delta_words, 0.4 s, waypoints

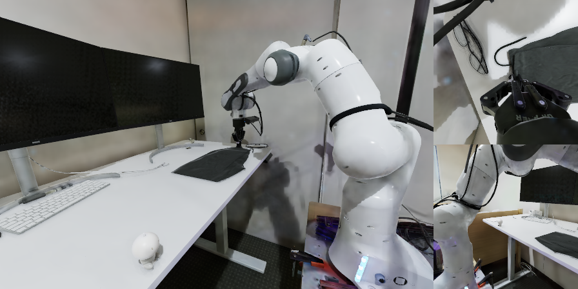R 127 265 1056, -1 100 0, -57 0 -82, 10. Camera 300, -1 24 97, 100 4 0

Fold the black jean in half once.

R right 2 near 1 tipright 1 open 29
